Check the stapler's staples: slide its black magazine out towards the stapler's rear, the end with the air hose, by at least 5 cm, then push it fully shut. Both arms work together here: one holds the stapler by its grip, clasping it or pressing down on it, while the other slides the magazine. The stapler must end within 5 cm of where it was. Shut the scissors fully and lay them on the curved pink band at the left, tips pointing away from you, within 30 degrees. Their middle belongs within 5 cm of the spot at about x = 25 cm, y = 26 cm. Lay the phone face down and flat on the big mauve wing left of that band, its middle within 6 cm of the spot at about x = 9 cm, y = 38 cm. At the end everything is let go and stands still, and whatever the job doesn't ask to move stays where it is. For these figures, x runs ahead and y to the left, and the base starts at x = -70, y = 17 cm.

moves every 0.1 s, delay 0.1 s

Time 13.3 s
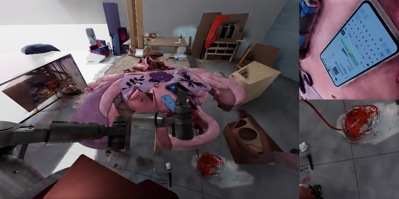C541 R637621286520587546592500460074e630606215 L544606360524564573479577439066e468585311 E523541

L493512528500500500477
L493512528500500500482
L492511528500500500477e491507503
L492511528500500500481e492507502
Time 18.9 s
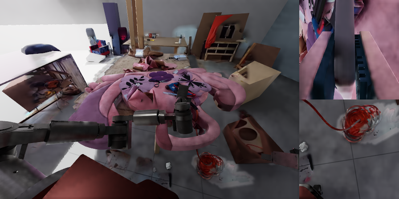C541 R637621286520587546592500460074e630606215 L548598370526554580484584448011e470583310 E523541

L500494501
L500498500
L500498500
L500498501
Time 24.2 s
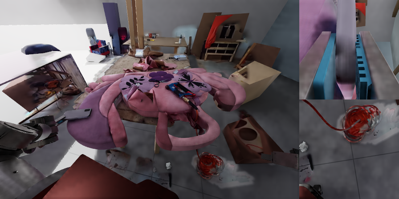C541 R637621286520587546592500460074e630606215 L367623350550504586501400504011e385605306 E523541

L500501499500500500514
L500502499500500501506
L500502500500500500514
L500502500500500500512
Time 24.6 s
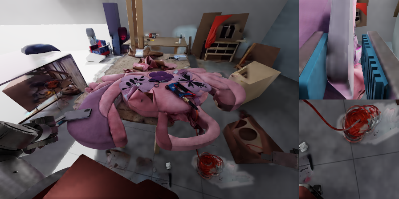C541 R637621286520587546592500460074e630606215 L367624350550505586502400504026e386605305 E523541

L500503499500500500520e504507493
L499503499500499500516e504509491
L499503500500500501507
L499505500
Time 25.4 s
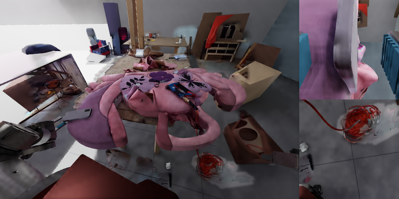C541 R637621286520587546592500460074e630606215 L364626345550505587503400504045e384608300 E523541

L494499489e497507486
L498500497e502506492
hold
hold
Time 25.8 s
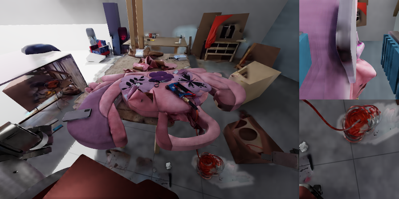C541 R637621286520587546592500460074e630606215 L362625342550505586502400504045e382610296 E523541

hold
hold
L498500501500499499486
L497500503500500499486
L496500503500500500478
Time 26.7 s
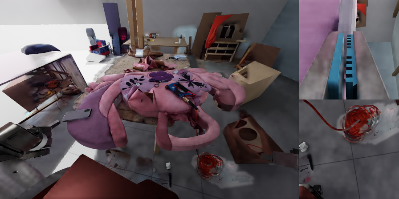C541 R637621286520587546592500460074e630606215 L360626344550505587502400504000e382610295 E523541

L512499507
L515499509
L515499509
L515498509e518506504
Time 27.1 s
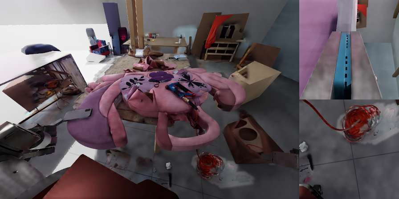C541 R637621286520587546592500460074e630606215 L364625347549505587502400504000e386611297 E523541

L515498509e519507502
L516499509
L515499509
L509499505
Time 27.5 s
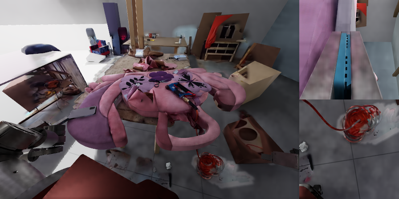C541 R637621286520587546592500460074e630606215 L371625351550505587502400504000e393613299 E523541

L503500501e504503498
hold
hold
L499495499
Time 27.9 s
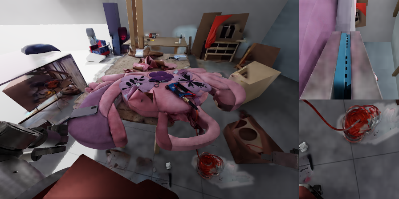C541 R637621286520587546592500460074e630606215 L372625351550504587502400504000e394613300 E523541

L498491497
L502479501499501506514
L506468506499503512508e503495508
L513465518499505521509e507495510
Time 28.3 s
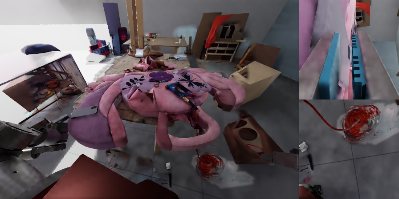C541 R637621286520587546592500460074e630606215 L373616352551510585510401505010e395611303 E523541

L520466527498507529507
L524468531499509530514
L526471531500511529511
L529477530501512528513e499499500
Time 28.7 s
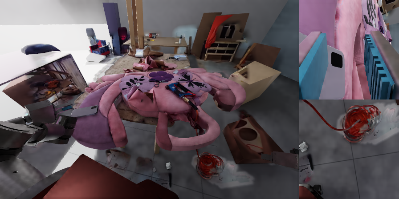C541 R637621286520587546592500460074e630606215 L381605362552531580547412504025e397608308 E523541

L531482529502514528510e495502496
L534490526502516527512
L534492526503517526510
L535495526503518525512
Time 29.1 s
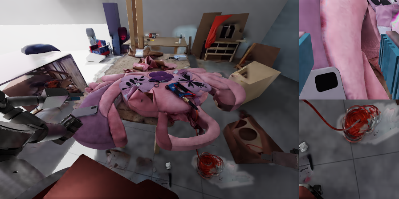C541 R637621286520587546592500460074e630606215 L394599374551550570577438488044e396606309 E523541

L536497525504518525509
L536497525504519525512
L536497525503519525510
L534497524503518523511
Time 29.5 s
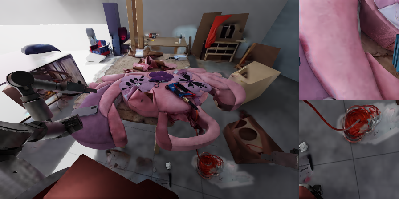C541 R637621286520587546592500460074e630606215 L410597386546566559588475459063e392601314 E523541

L533498523504517522508
L524498516503512516505
L516499510501508510500
L508500505500504505500
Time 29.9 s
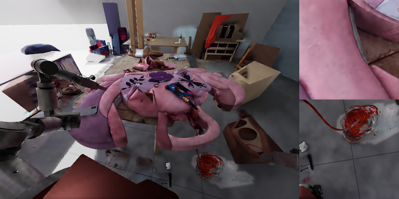C541 R637621286520587546592500460074e630606215 L420596393539575554582498443073e390594319 E523541

L503500501
hold
hold
L502501499
L502501499
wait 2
R500493500e500493500 L501493500e500494499
R500486500e500486500 L500486500e500487499
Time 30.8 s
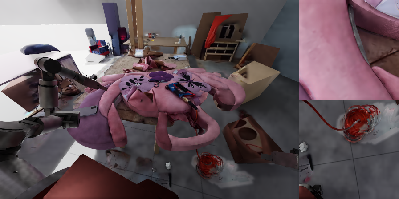C541 R637620286520587546592500460074e630604215 L421595393539575553581499442073e390592320 E523541

R500483500e498482497 L500483500e501483498
R500483500e494480494 L500483500e503482495
R500482500e493479494 L500481500e503480494
R500482500e495480495 L500481500e502480495
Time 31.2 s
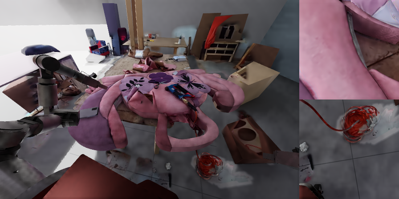C541 R637618286520587546592500460074e631603216 L421593393539575554581500442073e389591321 E523541

R500482500e493480493 L500483500e502481494
R500481500e493478493 L500481500e502480493
R500482500e495479495 L500482500e502481495
R500482500e493480493 L500483500e503481493
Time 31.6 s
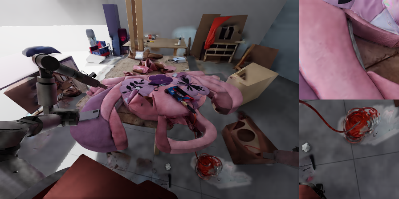C541 R637617286520587546592500460074e632603216 L421592393539575554581500442073e389590321 E523541

R500482500e492478493 L500482500e503480493
R500482500e494479494 L500482500e502480494
R500482500e496479495 L500482500e502481496
R500482500e494480494 L500482500e502481494
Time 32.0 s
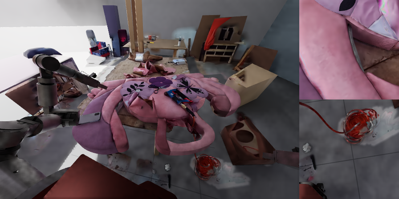C541 R637618286520586546592500460074e632603216 L421593393539575554581500442073e389591321 E523541

R500481500e494479494 L501481500e502480494
R500483500e492479492 L500483500e503481492
R500482500e492478491 L500482499e503480492
R500482500e493478493 L500482499e503480493
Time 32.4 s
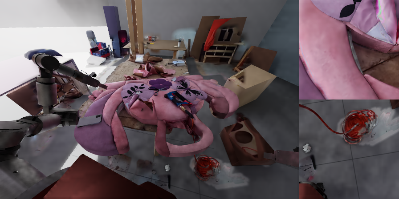C541 R637618286520587546592500460074e632604216 L421593393539575553581499442073e389591321 E523541

R500484500e494482495 L500484500e502483495
R500491500e496489496 L500492500e502491496
R500497500e495495495 L500498500e502497495
Re494497494 Le502498495
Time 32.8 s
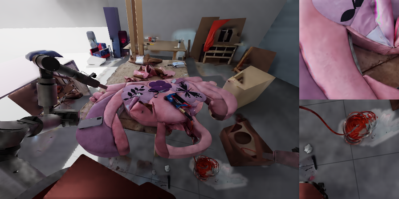C541 R637618286520586546592500461074e632604216 L421593393539575554581500442073e390591321 E523541

Re494497494 Le502498495
Re494497494 Le502498495
Re494497494 Le502498495
Re494497494 Le502498495
Re494497494 Le502498495
Re494497494 Le502498495
B505499497
B510497495
B514496492
B517495492
B518495491
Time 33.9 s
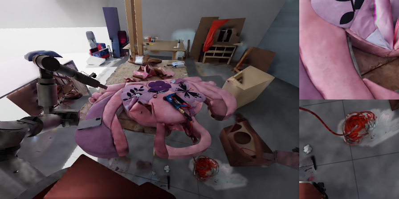C541 R637618286520587546592500461074e631604216 L421593393539575554581500442073e389591321 E523541

B518495491
B518495491
B518495491
B518495491
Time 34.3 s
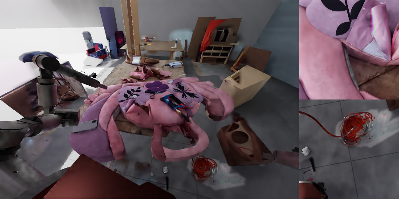C541 R637618286520587546592500461074e631604216 L421593393539575554581500442073e389591321 E523541

B518495491
B518495491
B518495491
B518495491
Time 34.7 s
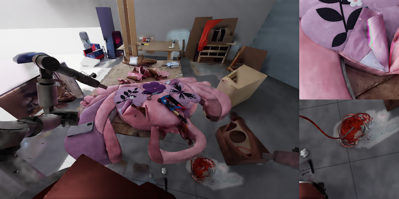C541 R637618286520587546592500461074e631604216 L421593393539575554581500442073e389591321 E523541

B518495491
B518495491
B518495491
B517495491
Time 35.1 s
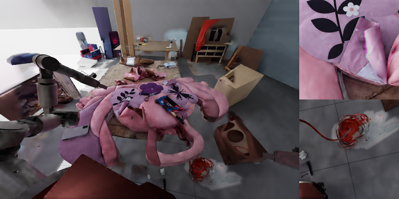C541 R637618286520587546592500461074e631604216 L421593393539575554581500442073e389591321 E523541

B517495491
B517495491
B518495491
B518495491
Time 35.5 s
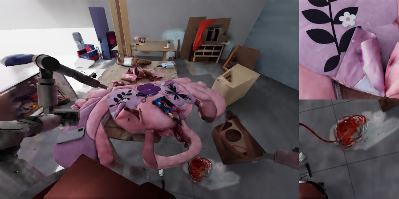C541 R637618286520587546592500461074e631604216 L421593393539575554581500442073e389591321 E523541

B518496491
B518496491
B518496491
B518495491
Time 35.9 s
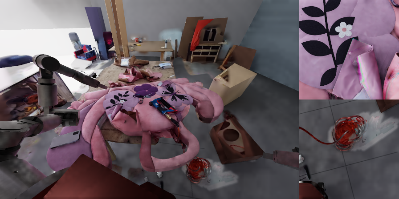C541 R637618286520587546592500461074e631604216 L421593393539575554581500442073e389591321 E523541

B518495491
B518495491
B518495491
B518495491
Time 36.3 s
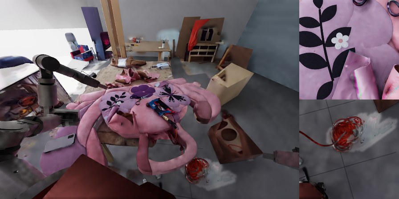C541 R637618286520587546592500461074e631604216 L421593393539575554581500442073e389591321 E523541

B518495491
B518495491
B518495491
B518495490
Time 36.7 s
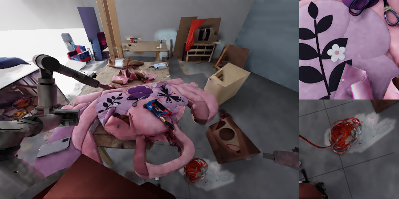C541 R637618286520587546592500461074e631604216 L421593393539575554581500442073e389591321 E523541

B518495491
B518495491
B518495491
B518495491
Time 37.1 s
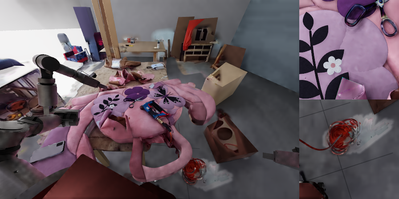C541 R637618286520587546592500461074e631604216 L421593393539575554581500442073e389591321 E523541

B518495491
B517496491
B517496491
B517496491
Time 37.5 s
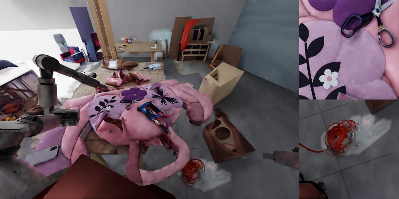C541 R637618286520587546592500461074e631604216 L421593393539575554581500442073e389591321 E523541

B518495491
B518495491
B518495490
B518495490
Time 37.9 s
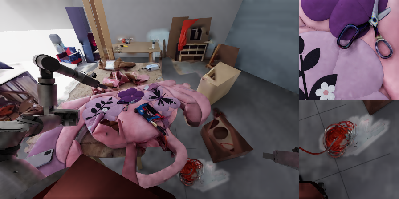C541 R637618286520587546592500461074e631604216 L421593393539575554581500442073e389591321 E523541

B518495491
B513497494
B509498496
hold
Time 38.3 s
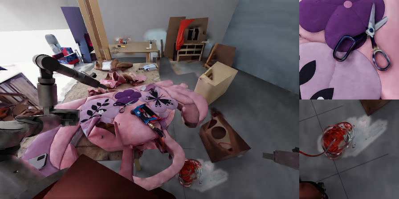C541 R637618286520587546592500461074e631604216 L421593393539575554581500442073e389591321 E523541

hold
hold
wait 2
L504504501500502500500
L509509502499503501500
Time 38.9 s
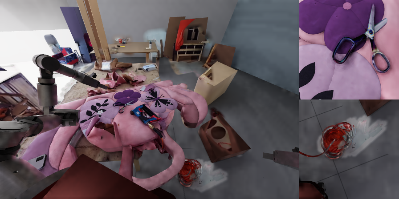C541 R637618286520587546592500461074e631604216 L421593393539575554581500441073e390591321 E523541

L519521503497507502500
L526531505497511504500
L531538507496513504500
L534540508495514504500
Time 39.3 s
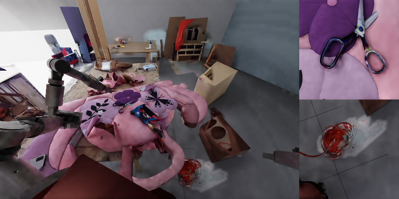C541 R637618286520587546592500461074e631604216 L431606395543579544571500430073e393593321 E523541

L532542510495513504500
L530542513496512504500
L524540516497509503500
L519537518498506502500
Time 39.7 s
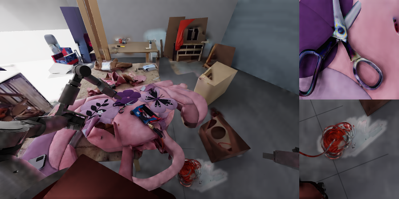C541 R637618286520587546592500461074e631604216 L443624400545584531558499419073e397593323 E523541

L512525513499503501500
L507515508499502501500
L503506504
hold
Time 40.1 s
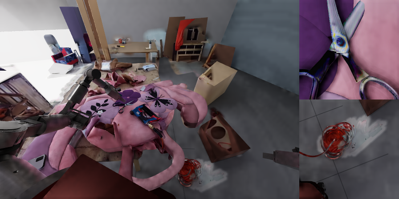C541 R637618286520587546592500461074e631604216 L447632404545585528555499417073e401592325 E523541

hold
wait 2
L500504501
L500507502
L500517503
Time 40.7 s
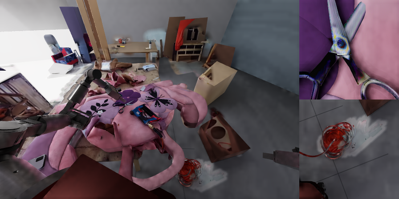C541 R637618286520587546592500461074e631604216 L447633405545585529555499417073e401593325 E523541

L500525504
L500530504
L500531505
L500525503
